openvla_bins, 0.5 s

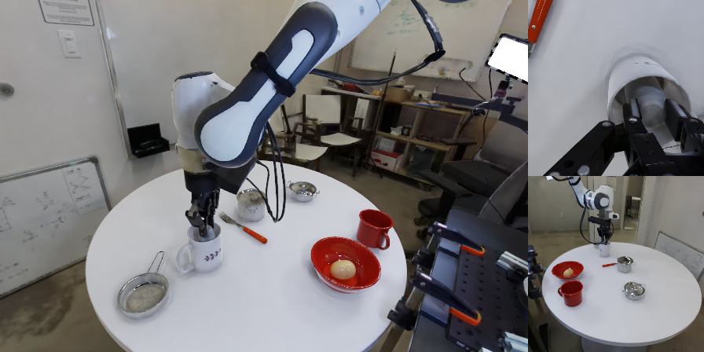R -136 124 609, -3 89 45, -23 44 -87, 29. Camera 510, 6 -88 -47

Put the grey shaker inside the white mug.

127 140 134 128 128 128 0
